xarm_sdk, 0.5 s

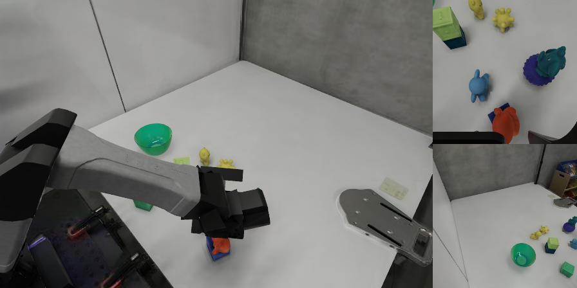R 383 -217 160, 47 37 -80, 62 -79 0, 67. Camera 172 -414 721, 52 51 -69, 70 -71 0
arm.set_servo_cartesian([383.4, -216.8, 160.3, -179.7, -37.0, 38.0])
arm.set_gripper_position(766)

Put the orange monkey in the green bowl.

arm.set_servo_cartesian([379.1, -209.9, 117.8, -177.8, -36.8, 36.8])
arm.set_gripper_position(764)
